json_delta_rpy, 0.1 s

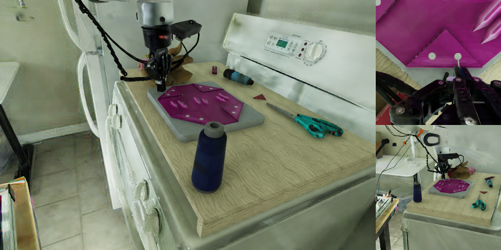R 518 152 103, 3 -6 -100, -83 -56 0, 6. Camera 217 -372 348, 52 67 -53, 81 -59 5

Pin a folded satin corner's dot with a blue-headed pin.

{"arm": {"grip": 0.00}}
